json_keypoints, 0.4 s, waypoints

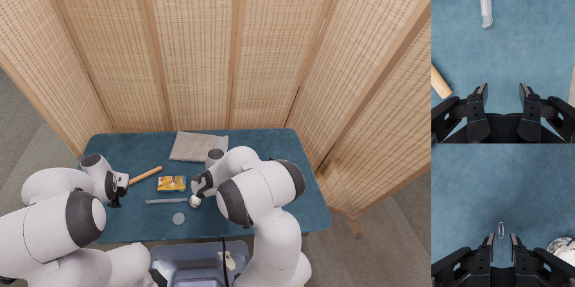R 435 -63 42, -1 0 -100, -70 71 1, 20. L 332 388 110, 0 -1 -100, -99 -10 0, 44. Camera -113 -68 1098, 64 1 -77, 4 -100 2
{"right": {"points": [435.7, -62.5, 162.0, 448.7, -77.2, 41.9, 420.4, -48.3, 42.1]}, "left": {"points": [331.9, 388.8, 230.1, 299.9, 384.9, 110.2, 363.3, 391.3, 110.0]}}

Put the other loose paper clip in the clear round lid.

{"right": {"points": [429.0, -69.5, 142.4, 442.3, -84.0, 22.4, 414.4, -55.2, 22.5]}, "left": {"points": [331.9, 388.8, 230.1, 299.8, 385.0, 110.2, 363.2, 391.5, 110.0]}}
